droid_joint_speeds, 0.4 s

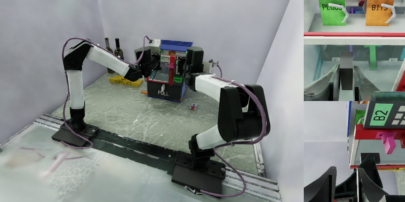R joints 30 58 42 12 15 87, 331 -124 325, 96 26 -6, -5 -7 -100, 18. L joints -54 100 64 44 -55 7, 397 15 280, 100 4 7, 4 -100 0, 12. Camera -447 -266 627, 77 29 -58, 35 -94 0

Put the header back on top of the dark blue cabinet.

[0.00, 0.00, 0.00, 0.00, 0.00, 0.00, 0.80, 0.00, 0.00, -0.01, 0.00, 0.00, 0.01, 0.73]
